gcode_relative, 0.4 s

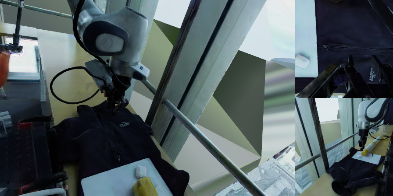R 542 42 234, 1 6 -100, -8 99 6, 36. Camera 305 -414 608, 56 67 -48, 82 -49 29

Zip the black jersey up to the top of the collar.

G91 G1 X16.5 Y-32.0 Z-42.5 A-1.3 B0.3 C-2.2 S36.5
